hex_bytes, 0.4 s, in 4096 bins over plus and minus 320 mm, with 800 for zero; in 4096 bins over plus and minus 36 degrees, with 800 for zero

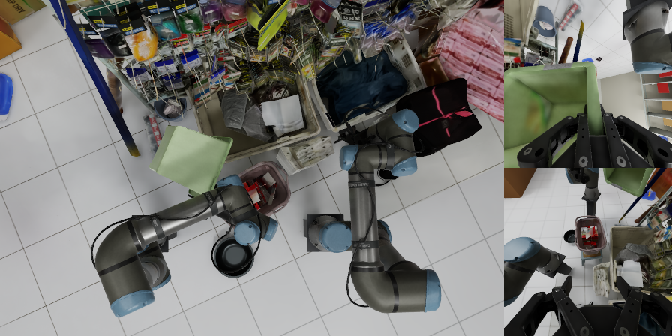R 326 1402 180, -48 85 -22, -39 2 92, 88. L -206 1382 37, -88 26 39, -42 -5 -91, 23. Camera 2106, 0 100 9, 100 0 0

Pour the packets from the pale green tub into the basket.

80080080080080080000064088C98264B932738FFE
